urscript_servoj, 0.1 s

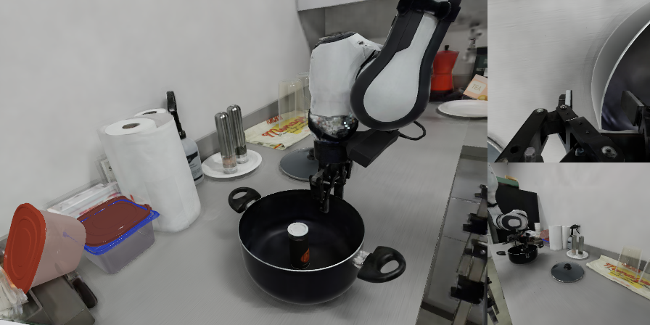R joints 12 20 -1 -141 -4 163 23, 468 93 87, 1 0 -100, 13 99 0, 60. Camera 257 599 469, 60 -67 -44, -78 -61 -13
servoj([0.2030, 0.3537, -0.0199, -2.4670, -0.0721, 2.8379, 0.4016])
rq_move(82)

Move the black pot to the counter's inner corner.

servoj([0.2030, 0.3523, -0.0199, -2.4680, -0.0721, 2.8379, 0.4016])
rq_move(196)
